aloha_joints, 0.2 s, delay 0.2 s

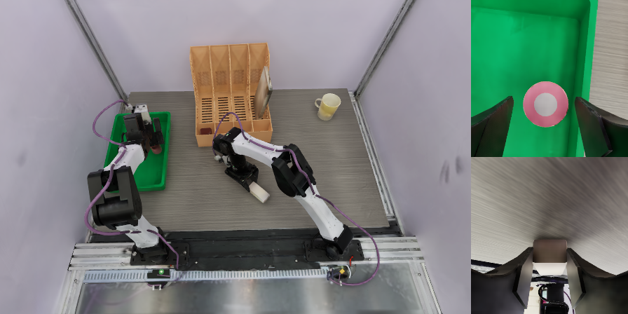R joints 48 142 119 -82 0 2, 255 -24 20, -18 -18 -97, 71 -70 0, 38. L joints 9 94 57 0 0 0, 435 376 111, 78 13 -61, 16 -99 0, 69. Camera -168 37 972, 50 0 -86, -2 -100 -1
[0.160, 1.638, 0.987, -0.002, -0.003, 0.008, 0.77, 0.831, 2.471, 2.070, -1.432, -0.003, 0.037, 0.42]

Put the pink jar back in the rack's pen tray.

[0.157, 1.644, 0.988, 0.023, -0.003, 0.003, 0.76, 0.823, 2.300, 2.040, -1.401, 0.026, 0.049, 0.00]
